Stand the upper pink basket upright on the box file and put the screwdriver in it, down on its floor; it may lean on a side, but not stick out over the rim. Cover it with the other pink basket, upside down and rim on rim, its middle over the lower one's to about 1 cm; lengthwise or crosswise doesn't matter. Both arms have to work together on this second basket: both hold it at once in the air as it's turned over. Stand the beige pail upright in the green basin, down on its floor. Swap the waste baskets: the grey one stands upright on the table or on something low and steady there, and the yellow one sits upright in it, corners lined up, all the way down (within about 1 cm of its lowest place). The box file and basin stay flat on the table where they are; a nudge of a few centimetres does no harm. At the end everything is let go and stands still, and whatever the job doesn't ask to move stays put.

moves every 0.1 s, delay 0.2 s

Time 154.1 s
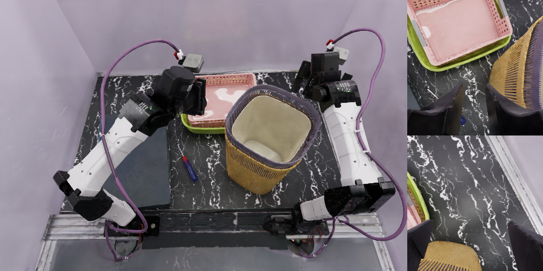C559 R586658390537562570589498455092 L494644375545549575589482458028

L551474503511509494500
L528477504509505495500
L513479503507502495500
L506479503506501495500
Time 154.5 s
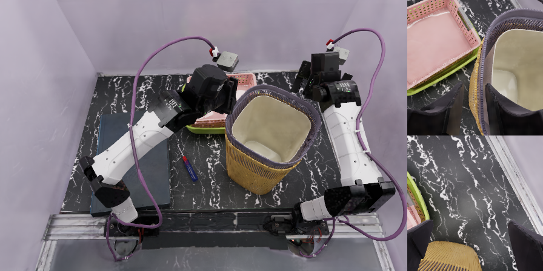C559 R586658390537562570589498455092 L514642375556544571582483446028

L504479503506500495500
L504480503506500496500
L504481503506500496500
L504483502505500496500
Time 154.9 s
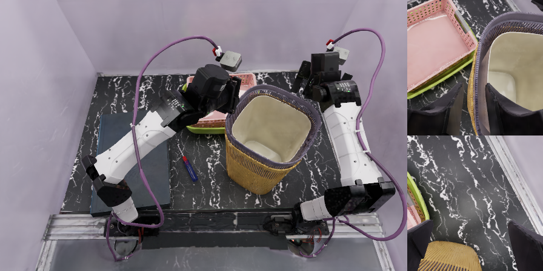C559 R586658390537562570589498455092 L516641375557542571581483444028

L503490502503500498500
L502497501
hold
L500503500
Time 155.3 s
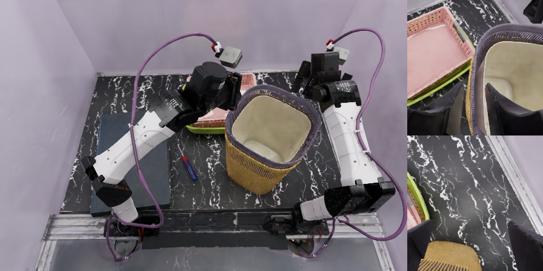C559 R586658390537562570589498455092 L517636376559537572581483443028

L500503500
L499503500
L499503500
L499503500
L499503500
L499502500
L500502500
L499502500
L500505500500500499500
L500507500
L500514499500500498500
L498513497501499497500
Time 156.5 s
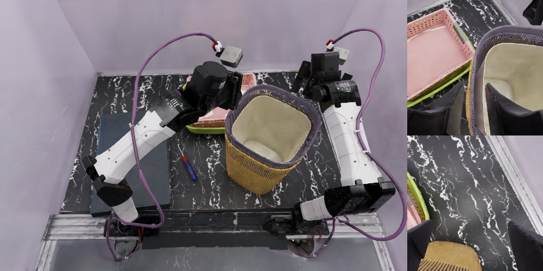C559 R586658390537562570589498455092 L517638376558537572581483444028

L497509496502499495500
L498503496503499494500
L500501496504499493500
L501503496503499494500
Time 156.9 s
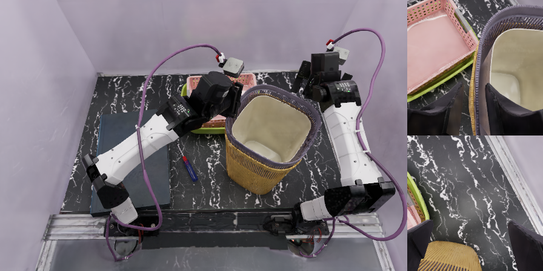C559 R586658390537562570589498455092 L517648376557542571581485444028

L501502495502500495500
L500499496502500495500
L499494496502499495500
L498491496502499495500
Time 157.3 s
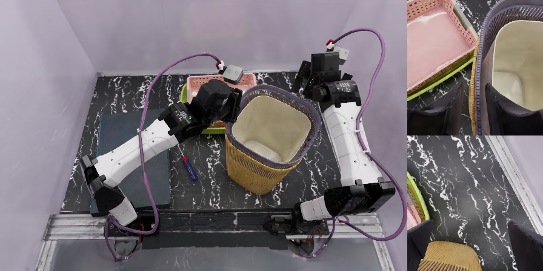C559 R586658390537562570589498455092 L518653375557541571581485444028

L498492496501499496500
L498492496501499496500
L498493496501499497472
L498493496501499497472
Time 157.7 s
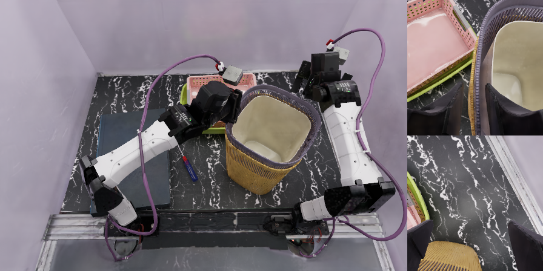C559 R586658390537562570589498455092 L518653375557540572581485444028

L498493496501500497482
L496494499500499497494
L497495499500500498494
L498495499500500498494
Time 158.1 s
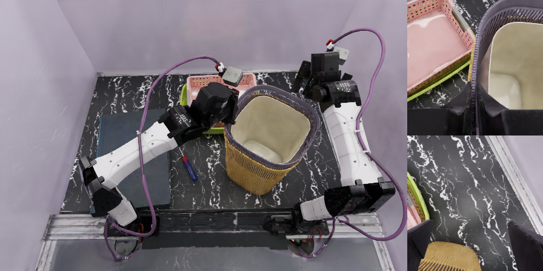C559 R586658390537562570589498455092 L518652374558538572581484444006

L502495499500505498494
L505494499500511498494
L506494504501517498494
L506493509502522499494
L505493512502520499494
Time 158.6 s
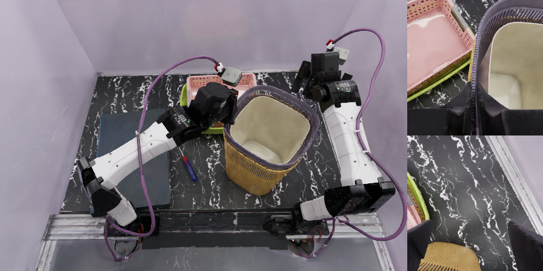C559 R586658390537562570589498455092 L518652375560539570579484442006

L504493513503516499494
L504493511503510499494
L505493509503505499494
L506493509503503498494
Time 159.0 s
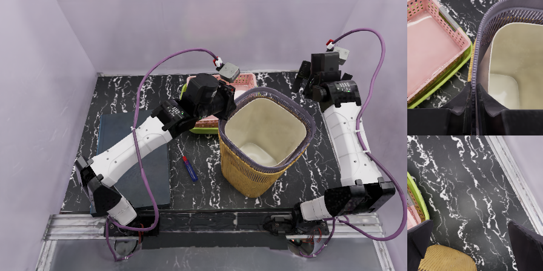C559 R586658390537562570589498455092 L517652377570539560570483430007

L506493508503502498494
L506493508503502498494
L506493509503502498494
L506493508503502498494
L506493508503502498494
L505493508503501498494
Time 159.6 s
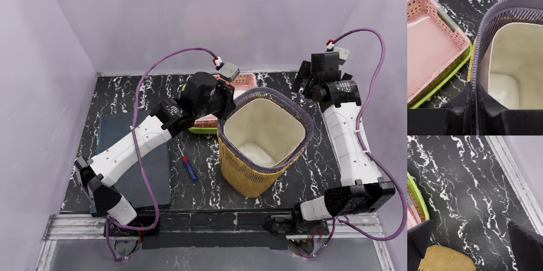C559 R586658390537562570589498455092 L517652377571539559568483429007

L504494506
L503494504
L503494503
L503494503
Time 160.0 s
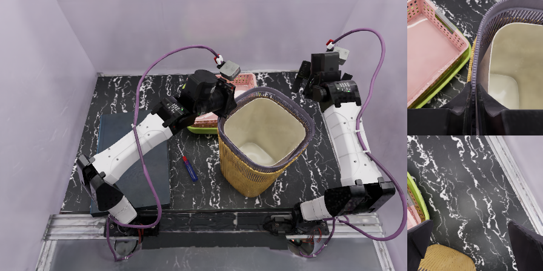C559 R586658390537562570589498455092 L518652378572539557567483427007

L502494503
L502494502
L501494502
L501494501
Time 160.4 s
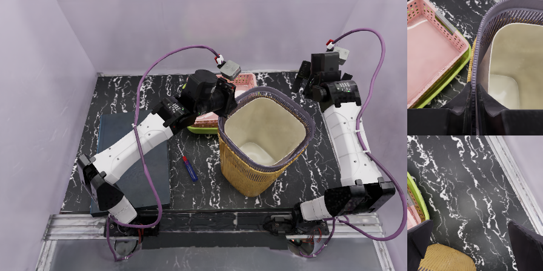C559 R586658390537562570589498455092 L518652379573539557566483427007

L500494501
L500495501
L500495501
L500495501
L500495502
L499495502
L499495502
L499495502
L500495501
L500496501
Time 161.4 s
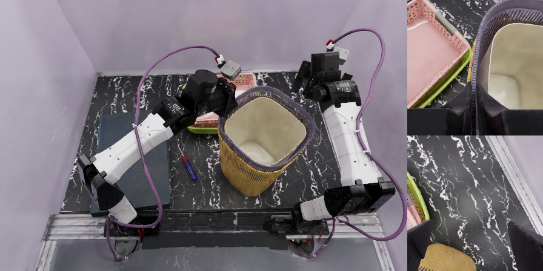C559 R586658390537562570589498455092 L519652379572538557567483427007

L500496500
L500496500
L500497500
L500497500
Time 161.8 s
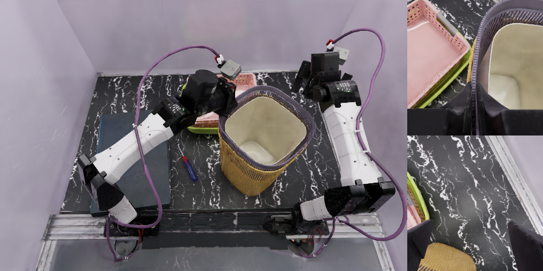C559 R586658390537562570589498455092 L519652379572538558567483428007

L500497500
L500497500
L500497500
L500497500
L500497500
L500497500
L500497500500501500522
L500497500500501500522
L500498499500501500520
L497523493493502507500
L495543491489502512500
L496547492488502513500
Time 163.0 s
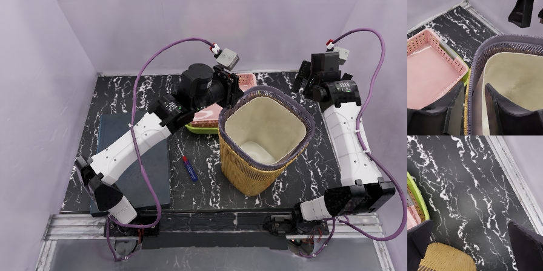C559 R586658390537562570589498455092 L520640381575523562566483427027

L496547492488502513500
L493540491488502513500
L492530491488502513500
L491509494490501511500
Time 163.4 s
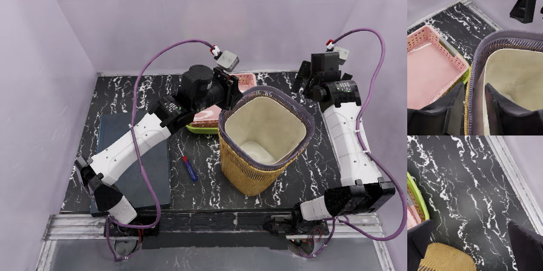C559 R586658390537562570589498455092 L520643381574526562566483427027

L490487498492501508500
L480475512496495505500
L469477524497491503500
L456504539495483504500
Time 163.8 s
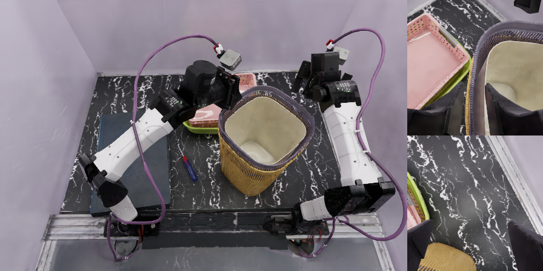C559 R586658390537562570589498455092 L519641382573533560567483428027

L450526549493478505500
L449548551491475505516
L451558551490474505516
L454559549492474503513
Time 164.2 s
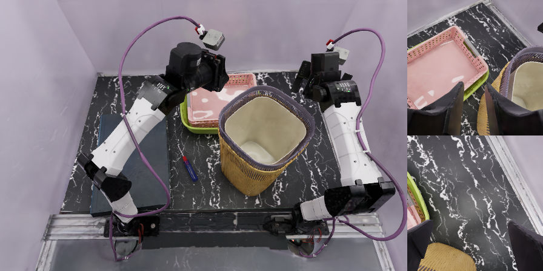C559 R586658390537562570589498455092 L507637394563532571577482439029

L455551548495473501500
L457552548496473500500
L457555548496472500500
L457558547497473500500
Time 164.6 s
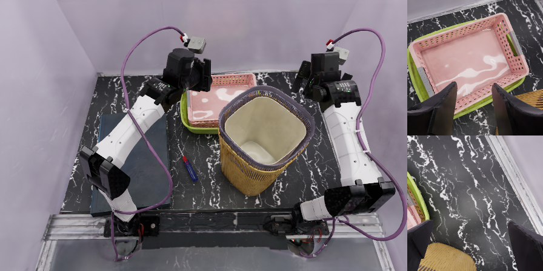C559 R586658390537562570589498455092 L493655408543541581591482462044

L457560546497473500500
L463559537498478500500
L470557530499482500500
L481548515498488501500
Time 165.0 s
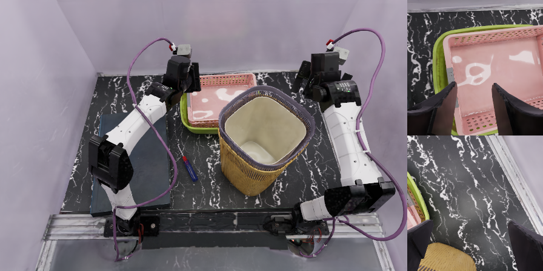C559 R586658390537562570589498455092 L481674422521545587597482486044

L490537506498493501500
L495520501499496501500
L497510500500497501500
L497506500
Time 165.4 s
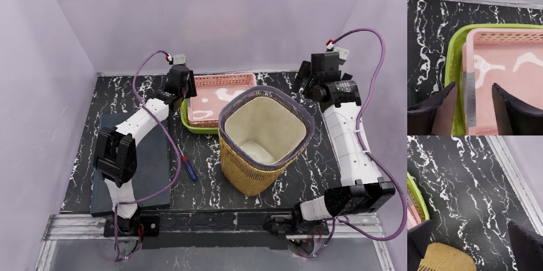C559 R586658390537562570589498455092 L475688427512547588598482496044

L497505499499497501500
L496508498497498502500
L496509497497498502500
L497509496497498502500
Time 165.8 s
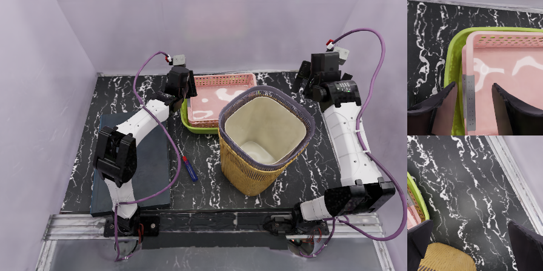C559 R586658390537562570589498455092 L475688427512544589598481496044

L497509496497499502500
L498508496497499502500
L499507497497500501500
L500505498
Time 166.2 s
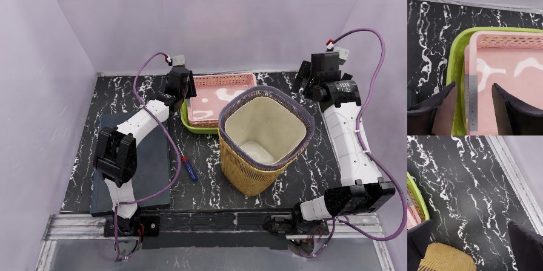C559 R586658390537562570589498455092 L474689427510545589598482498044

L500504499
hold
hold
L501497500
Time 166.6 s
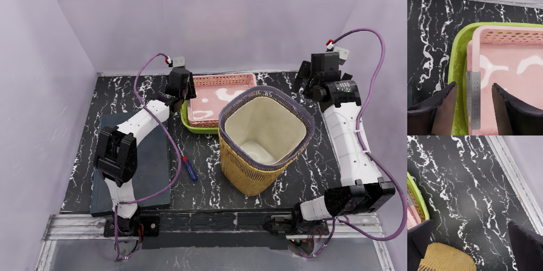C559 R586658390537562570589498455092 L474691427509547588599483499044

L501497500
L501497500
L502497500
L502497500
L501497500
L501497501
L502500501
L503503502502500500500
L504511501
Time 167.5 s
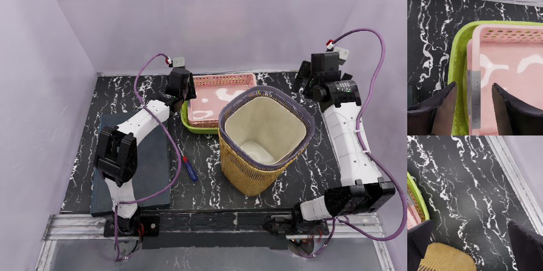C559 R586658390537562570589498455092 L474691427509548587599483499044

L504520501
L504525501
L506525503
L507522504
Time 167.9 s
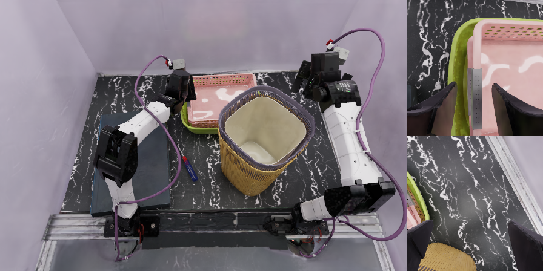C559 R586658390537562570589498455092 L474694426509548587599484499044

L506520504503499500500
L504516504
L502513503
L501507503503499500500
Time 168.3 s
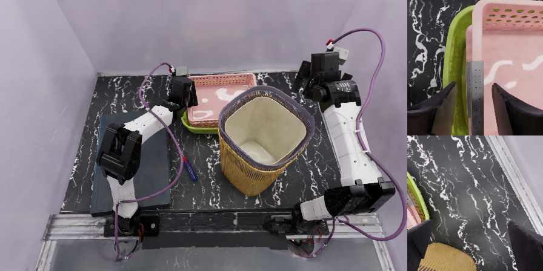C559 R586658390537562570589498455092 L475702426510549586599484498044

L501504503
L501501503
L501501503
L501502502501499501460
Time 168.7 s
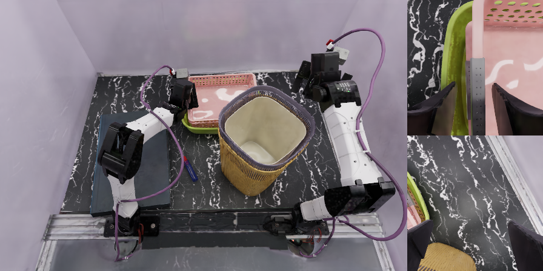C559 R586658390537562570589498455092 L476704426510549587599484498044

L501503502501499501460
L500503502501499501467
L499503501501499501490
L499503501500499501489
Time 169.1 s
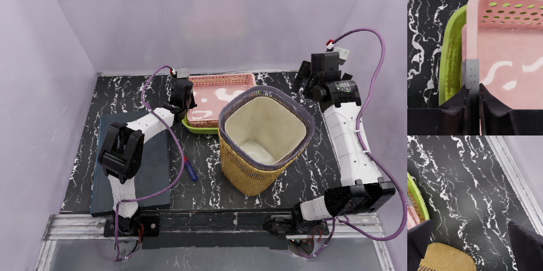C559 R586658390537562570589498455092 L476704426510548587599484498011

L499502501500499501489
L499500499
L498498498498500501490
L498488496497500501490
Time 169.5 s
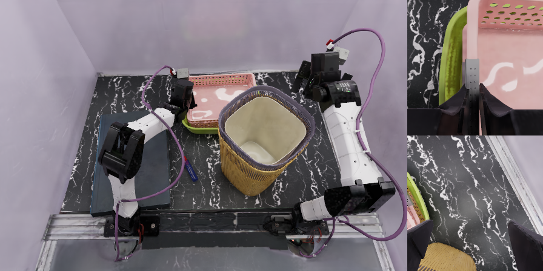C559 R586658390537562570589498455092 L476704426509547588599484499012

L497478496497500502490
L497465495496500502490
L498452496
L499440498
L500432499503501498490
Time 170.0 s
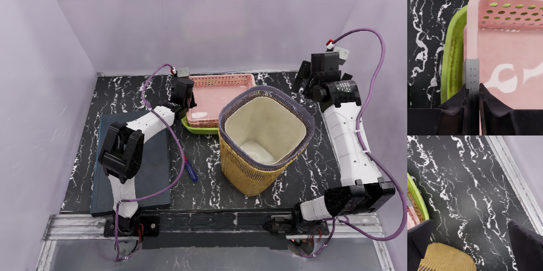C559 R586658390537562570589498455092 L476703426507551586599487500011

L501433500506501496490
L501437501507500495490
L501447499507500495490
L501451499507500495490
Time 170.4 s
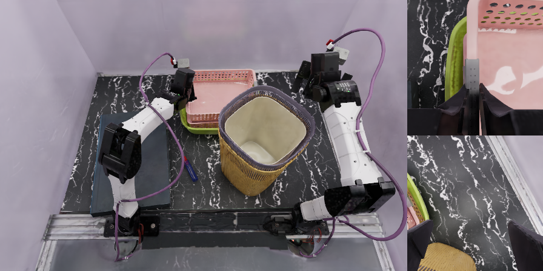C559 R586658390537562570589498455092 L476694426506553584599489500012

L501456499507500495490
L501457499507501495490
L502456501508501494490
L502455501509501494490
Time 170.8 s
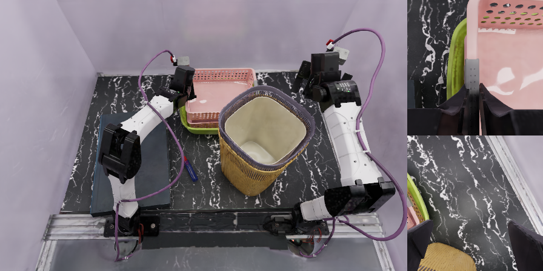C559 R586658390537562570589498455092 L475692426506555584599490500011

L502457501509501494490
L502465500507501495490
L502478501505501496490
L502496501
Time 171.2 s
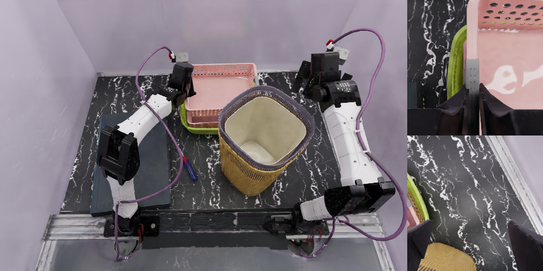C559 R586658390537562570589498455092 L475685426507550586599487499011

L502510501
L502514501
L501514501
L501513502
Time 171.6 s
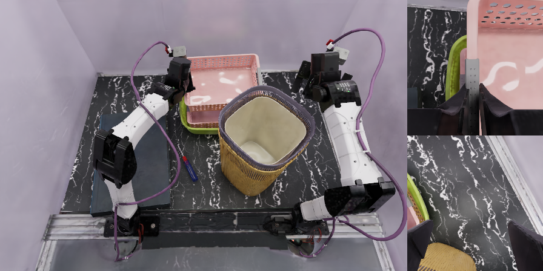C559 R586658390537562570589498455092 L476678426509546588599484498011

L501513501
L501512501
L500510502
L500507502
